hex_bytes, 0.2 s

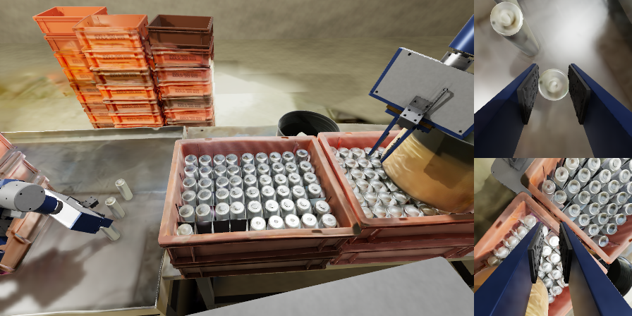R 286 310 323, -25 96 -11, -71 -11 70, 16. L -420 652 362, 17 93 31, 88 0 -48, 30. Base. Head -12 46. Camera 721, 0 71 70, 100 -1 0

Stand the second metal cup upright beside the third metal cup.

800800800800800800D3680080080080080080079F800800800800800
